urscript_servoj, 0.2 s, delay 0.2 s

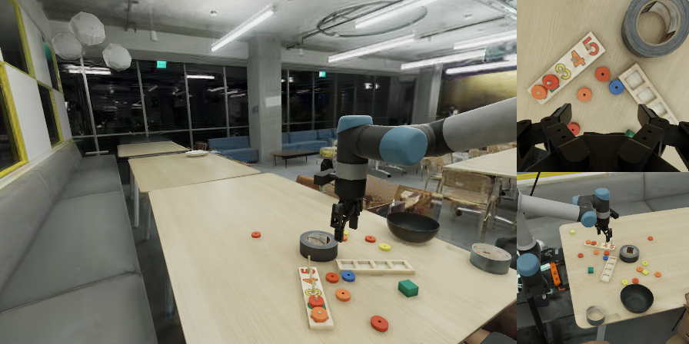R joints -201 -94 113 -110 -90 -23, 462 -33 156, 2 0 -100, 4 -100 0, 85. Camera 195 563 477, 68 -69 -24, -72 -70 -3
servoj([-3.5083, -1.6453, 1.9796, -1.9216, -1.5682, -0.4082])
rq_move(0)

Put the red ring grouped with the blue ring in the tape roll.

servoj([-3.4786, -1.4533, 2.0686, -2.1862, -1.5691, -0.7762])
